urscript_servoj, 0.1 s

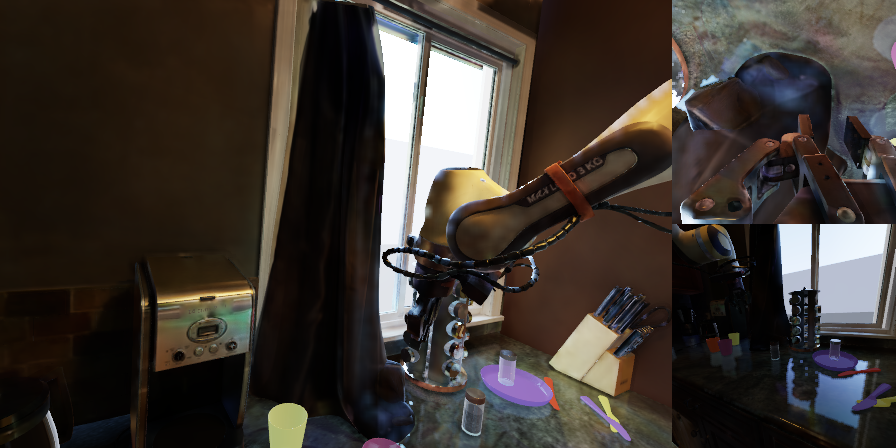R joints 9 -12 5 -138 -8 138 -6, 502 105 247, 22 -5 -97, -41 90 -14, 30. Camera 52 587 523, 86 -51 -9, -50 -86 8
servoj([0.1609, -0.2120, 0.0794, -2.4161, -0.1377, 2.4089, -0.1124])
rq_move(166)

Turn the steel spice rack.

servoj([0.1298, -0.1825, -0.0010, -2.2706, -0.0823, 2.2899, -0.2769])
rq_move(167)
